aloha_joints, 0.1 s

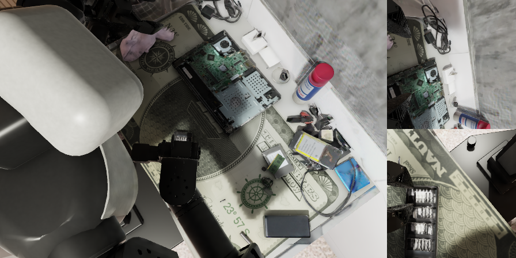R joints -34 -40 89 -131 60 37 91, 196 -68 39, -1 0 -100, 60 80 0, 27. L joints 19 10 28 -154 -13 74 -55, 379 335 227, 79 -22 -58, -27 -96 1, 92. Camera 148 -201 964, 15 23 -96, 84 -54 0
[0.336, 0.168, 0.496, -2.682, -0.231, 1.293, -0.953, 1.00, -0.602, -0.704, 1.551, -2.295, 1.039, 0.641, 1.593, 0.29]

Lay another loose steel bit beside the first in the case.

[0.336, 0.168, 0.496, -2.682, -0.231, 1.293, -0.953, 1.00, -0.700, -0.786, 1.568, -2.322, 0.936, 0.445, 1.544, 0.29]
